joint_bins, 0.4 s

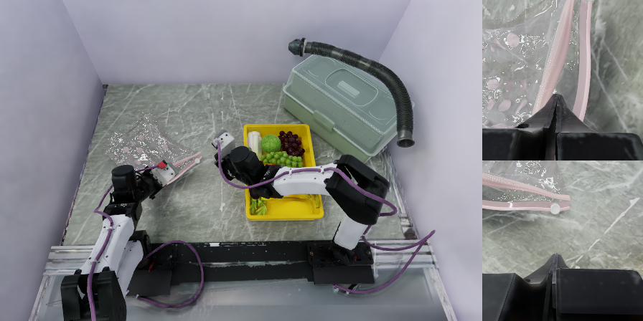R joints 58 98 50 23 11 5, 277 75 106, 64 65 -41, 71 -70 0, 0. L joints 5 42 11 -1 28 48, 254 268 71, 78 -40 -48, -62 -65 -45, 2. Camera -206 22 942, 51 -2 -86, -2 -100 1

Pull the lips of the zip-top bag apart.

150 168 131 175 161 134 0 134 137 132 124 139 139 0
